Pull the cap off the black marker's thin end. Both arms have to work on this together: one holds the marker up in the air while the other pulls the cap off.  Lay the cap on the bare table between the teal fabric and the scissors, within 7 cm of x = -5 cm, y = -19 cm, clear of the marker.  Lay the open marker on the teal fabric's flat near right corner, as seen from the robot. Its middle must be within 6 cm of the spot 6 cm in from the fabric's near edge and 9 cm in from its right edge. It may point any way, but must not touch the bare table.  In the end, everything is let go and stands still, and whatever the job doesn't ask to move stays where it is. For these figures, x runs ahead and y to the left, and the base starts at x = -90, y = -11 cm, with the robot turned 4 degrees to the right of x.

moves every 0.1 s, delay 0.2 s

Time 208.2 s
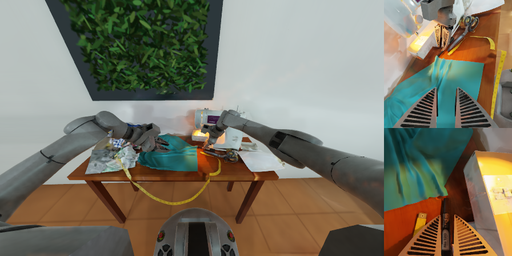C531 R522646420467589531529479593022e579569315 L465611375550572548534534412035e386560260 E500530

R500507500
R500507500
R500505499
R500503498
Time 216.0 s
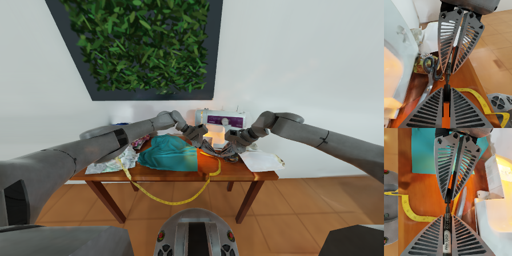C531 R549626382463585537513466593014e624565282 L535627384572569495486507401012e428546319 E500530

R502501500 L493501500
L495501500
L498501499
hold
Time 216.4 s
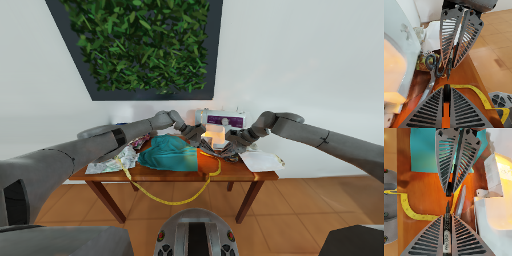C531 R549626382464585537514465593014e624565282 L533627385572569495486508401012e427546319 E500530

hold
L500510499
L501520499499500500490
L502535498498500500490
L502543498498500501490
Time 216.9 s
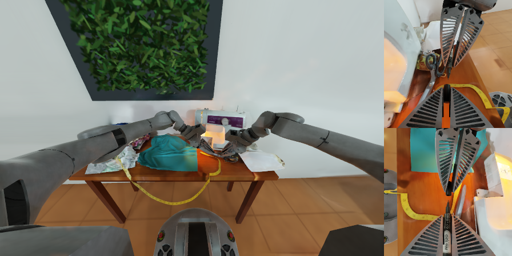C531 R549626382464585537514466593014e624565282 L533630385572569495487507401012e429547319 E500530

L502539497
L503529498
L502520499499501500490
L501515499e515500503
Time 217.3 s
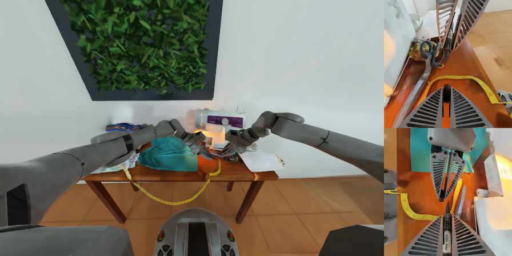C531 R549626382464585537514466593014e624565281 L534642385572569494487505401012e434551320 E500530

L500511498
L501504501
L501502501
L501502500
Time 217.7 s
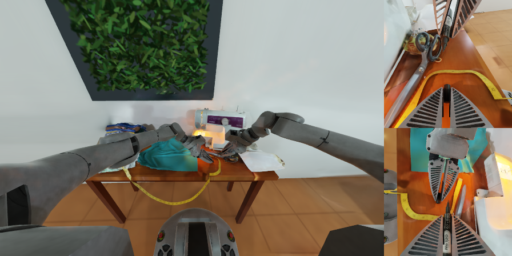C531 R549626382464585537514466593014e624565281 L534648384572569492486504401012e440552321 E500530

hold
hold
hold
L500501500500500501521
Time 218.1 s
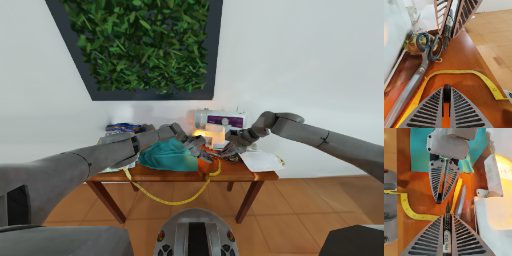C531 R549626382464585537514465593014e624565281 L534648384572569493486504401012e440552321 E500530

L500501500500500501521
L500500500500500500518
hold
hold
hold
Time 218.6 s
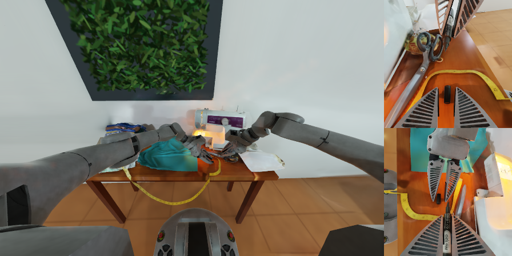C531 R549626382464585537514465593014e624565281 L534648385572569493486504401031e439552321 E500530

hold
L495490500
L491480500
R490501500 L476467503501498500500
R481503500499499500490 L464461503
R460503499497497501490 L448470502503495500500
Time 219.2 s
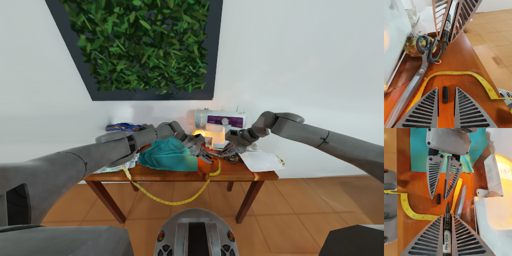C531 R549627382464586537514466593014e624566282 L532643383572569492485504401031e434551320 E500530

R448502501496496501490 L442481498504494500500
R441500503496495501490 L437489496504494501500
R440499504497495502490 L437490495503494500500
R439499504497496502490 L438490495504494500500
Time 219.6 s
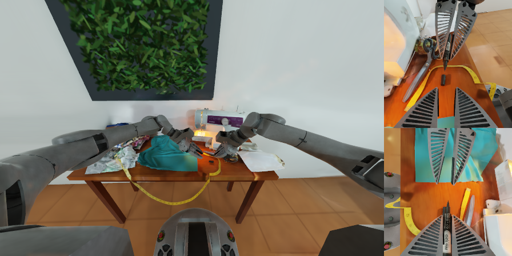C531 R532631381463588530510471595014e613571292 L510632381572569499491509401031e411545310 E500530

R440501502496496501490 L439491495504495500500
R439500501496496501490e460495534 L440490494504495500500
R440500502496496501490e460492531 L440489493504494500500
R441499504496496501490 L439489493504494500500
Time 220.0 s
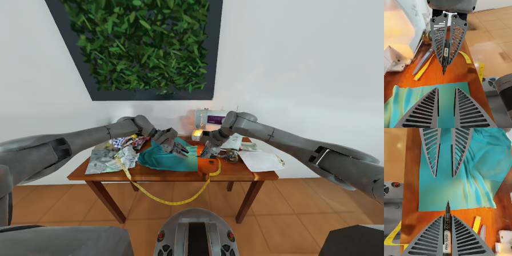C531 R512633380461589524506477597014e600573303 L490628379572569507496513401031e397542298 E500530

R440501503496495502490 L439490494504495500500
R447512499497496501490 L447491495503495500500
R454520497498497501490 L453491494503496499500
R469522498 L466493496502497499500
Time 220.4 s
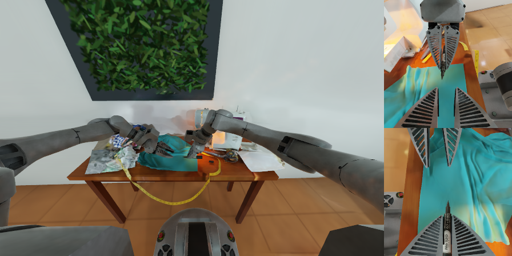C531 R489637381460590516501483599014e582572312 L465624375571568516504519402031e387536284 E500530

R481521497 L475496498502498500500
R489516497 L488497500
R492512497 L495497501
R494508498 L499497502
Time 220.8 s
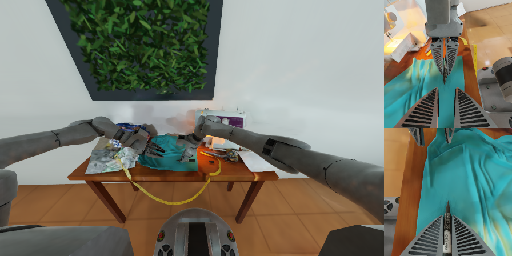C531 R481645381459590515500484599014e574575312 L455622373571568519506521402031e385533279 E500530

R495505498 L499498502
R496502498 L499498502
R497501498 L499498502
R498500499 L500498501
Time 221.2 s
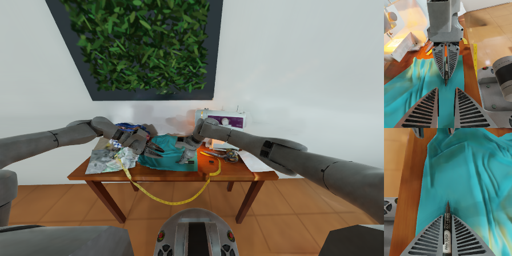C531 R480647381459590515500484599014e573576312 L455622373571568519506521402031e384533278 E500530

R498500499
R498500499
hold
hold
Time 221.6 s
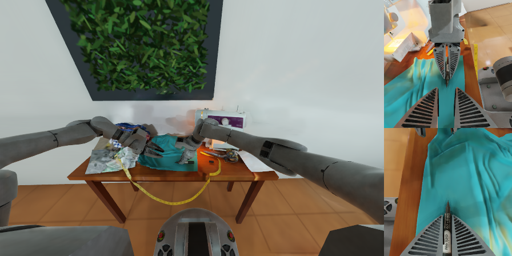C531 R479647380459590515500484599014e573576312 L455622373571568520506521403031e384533278 E500530

hold
hold
R500500500500499500521
R500500500500499500521
R500499500500500500517
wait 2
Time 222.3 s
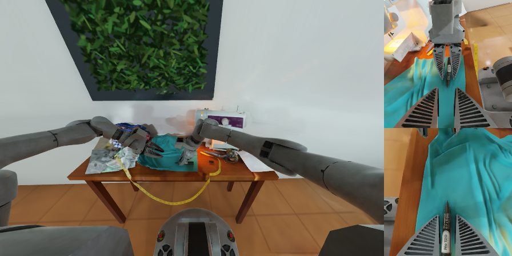C531 R479648380459590515499483599031e573576312 L455622373571568520507521403031e384533278 E500530

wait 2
R503493499
R506486497
R513473497
R516463496
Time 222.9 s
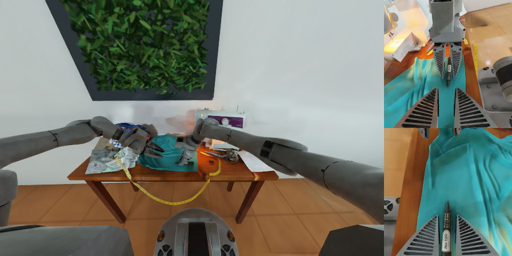C531 R480645379459590514498484599031e574575312 L455622373571568520507521403031e384533278 E500530

R516464497
R514469497
R511478498
R508484500e511485506
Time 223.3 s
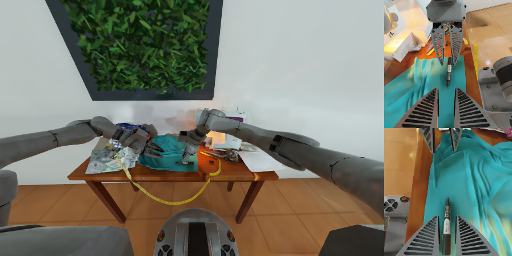C531 R485634378459590514499484599031e580571314 L455622373571568520506521403031e384533278 E500530

R504491500e507488505
R503495503
hold
hold
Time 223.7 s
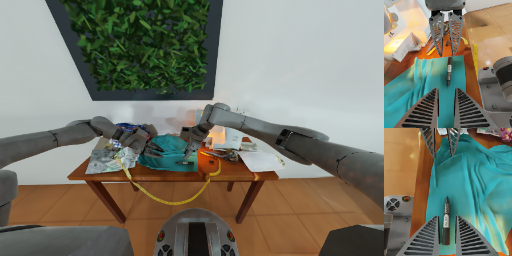C531 R488628377459590515499484599031e583567316 L455622373571568520506521403031e384533278 E500530

hold
hold
hold
hold
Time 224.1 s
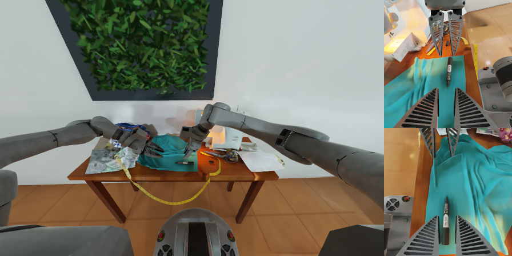C531 R488628377459590515499483599031e583566316 L455622373571568520506521403031e384533278 E500530

hold
hold
hold
hold
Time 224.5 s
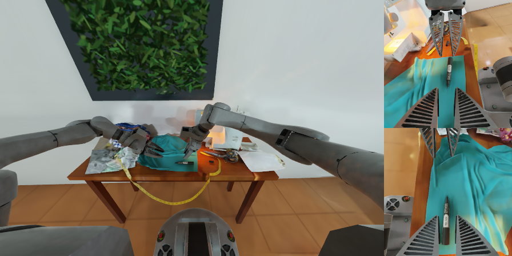C531 R488628377459590515499483599031e583566316 L455622373571568520506521403031e384533278 E500530

hold
hold
hold
hold
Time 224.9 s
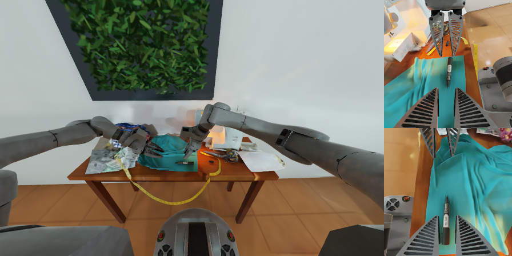C531 R488628377459590515499484599031e583566316 L455622373571568520506521403031e384533278 E500530

done
